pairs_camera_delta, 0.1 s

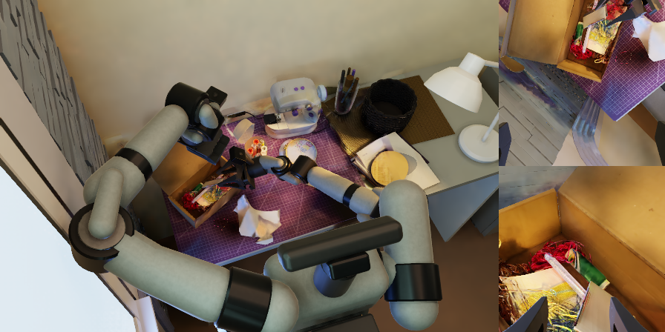R -83 36 1391, -92 29 26, -13 -85 51, 37. L -119 -46 1072, -6 26 96, 89 46 -7, 89. Camera 1293, 0 -51 -86

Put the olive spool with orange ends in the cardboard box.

R: position x=+6 y=-3 z=-5 rotation rx=-0.1 ry=+0.0 rz=-0.2 grip=+1 | L: position x=+1 y=+2 z=+1
